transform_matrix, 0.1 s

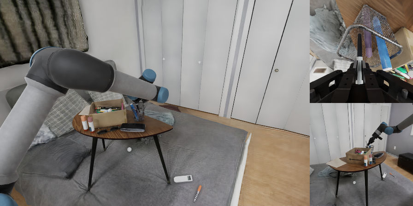R 832 -125 135, 48 42 -77, -76 64 -13, 7. Camera -145 -395 572, 90 14 -41, 14 -99 -2
matrix: -0.435 -0.759 0.485 0.832 -0.649 0.638 0.416 -0.125 -0.625 -0.134 -0.769 0.135; gripper: 0.007

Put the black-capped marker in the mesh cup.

matrix: -0.432 -0.762 0.483 0.831 -0.652 0.634 0.417 -0.127 -0.624 -0.135 -0.770 0.125; gripper: 0.000
